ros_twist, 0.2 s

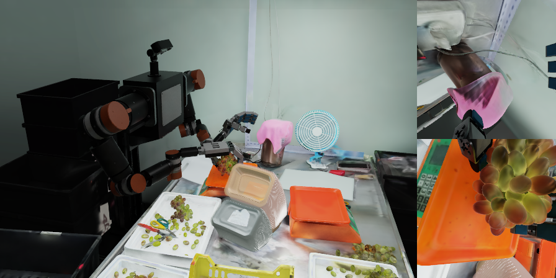R 397 -31 164, 13 13 -98, -99 13 -12, 59, tips -100 -50 145, -114 -134 143, -86 -148 140, -51 -150 132. L 388 476 200, 92 -2 -39, 1 100 -2, 144, tips -105 36 147, -157 205 127, -127 221 126, -94 234 127. Camera 900 -1678 935, -32 88 -34, 94 34 0

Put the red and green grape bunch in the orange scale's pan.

right_twist: {linear: {x: 0.092, y: -0.001, z: -0.027}, angular: {x: 0.00, y: 0.11, z: -0.06}}
right_gripper: {position: 0.057}
right_thumb: {thumb_x: 0.000, thumb_y: 0.000, thumb_z: 0.000}
right_index: {index_x: 0.000, index_y: 0.000, index_z: 0.000}
right_middle: {middle_x: 0.000, middle_y: 0.000, middle_z: 0.000}
right_ring: {ring_x: 0.000, ring_y: 0.000, ring_z: 0.000}
left_twist: {linear: {x: 0.000, y: 0.000, z: 0.000}, angular: {x: 0.00, y: 0.00, z: 0.00}}
left_gripper: {position: 0.144}
left_thumb: {thumb_x: 0.000, thumb_y: 0.000, thumb_z: 0.000}
left_index: {index_x: 0.000, index_y: 0.000, index_z: 0.000}
left_middle: {middle_x: 0.000, middle_y: 0.000, middle_z: 0.000}
left_ring: {ring_x: 0.000, ring_y: 0.000, ring_z: 0.000}
